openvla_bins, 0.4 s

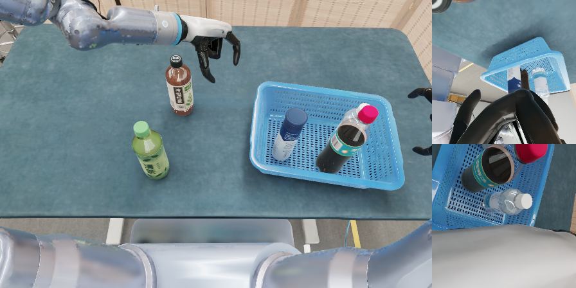R 398 -41 552, -31 0 95, -14 -99 -4, 96, tips -16 77 132, -24 158 132, -27 83 82, -42 84 70, -57 82 62. L 17 -167 625, 48 78 41, 69 -62 38, 68, tips 19 85 127, 34 143 135, 32 80 79, 45 82 66, 61 82 59. Camera 666, 1 -51 -86

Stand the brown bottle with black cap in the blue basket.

128 128 128 128 128 128 255 128 128 128 128 128 128 128 128 128 128 128 128 128 128 128 89 105 136 124 128 120 178 128 128 128 128 128 128 128 128 128 128 128 128 128 128 128
